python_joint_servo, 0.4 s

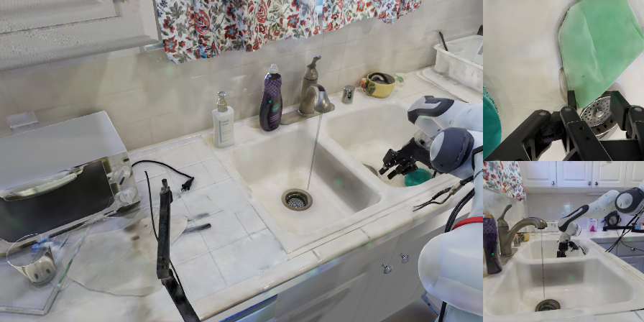R joints -24 76 6 -49 25 113 -33, 718 -155 51, 2 52 -86, 3 86 52, 40. Camera -280 407 957, 77 -1 -64, -1 -100 0
arm.servo_j([-0.421, 1.335, 0.107, -0.858, 0.445, 1.966, -0.581])
arm.gripper.move(0.040)

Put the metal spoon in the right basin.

arm.servo_j([-0.415, 1.318, 0.088, -0.841, 0.430, 1.945, -0.570])
arm.gripper.move(0.039)
